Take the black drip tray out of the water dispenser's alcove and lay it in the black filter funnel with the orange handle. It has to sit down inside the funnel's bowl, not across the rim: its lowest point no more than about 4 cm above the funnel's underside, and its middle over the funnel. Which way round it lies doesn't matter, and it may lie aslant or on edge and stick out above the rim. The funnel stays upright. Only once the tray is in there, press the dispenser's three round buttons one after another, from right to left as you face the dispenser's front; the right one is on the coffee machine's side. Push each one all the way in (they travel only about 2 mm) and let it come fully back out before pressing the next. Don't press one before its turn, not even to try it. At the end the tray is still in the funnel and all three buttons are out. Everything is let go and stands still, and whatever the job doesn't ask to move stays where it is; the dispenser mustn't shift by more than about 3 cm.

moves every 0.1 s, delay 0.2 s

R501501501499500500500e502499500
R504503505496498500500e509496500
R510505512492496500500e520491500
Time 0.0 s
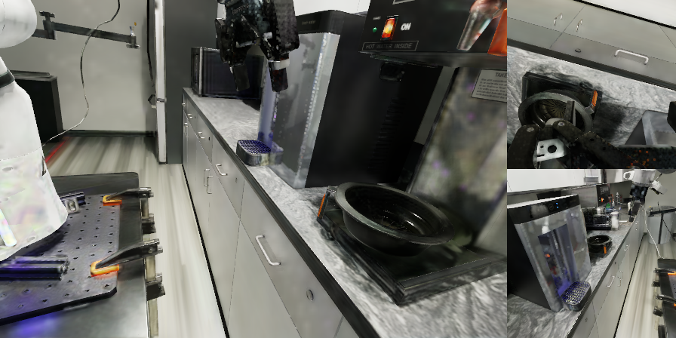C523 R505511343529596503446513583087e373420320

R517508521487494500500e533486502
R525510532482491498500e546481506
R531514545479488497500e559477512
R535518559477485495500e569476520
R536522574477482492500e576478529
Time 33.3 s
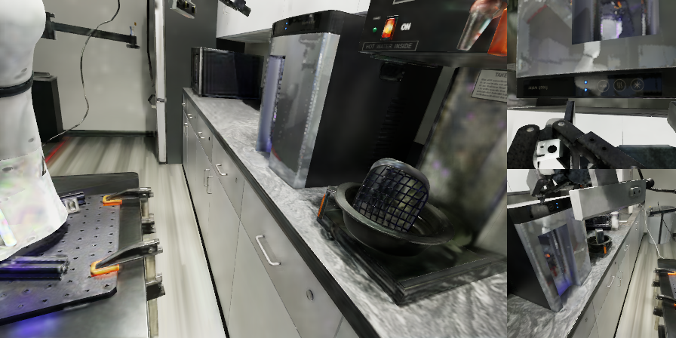C523 R495469446591541490512500599087e406411341

done
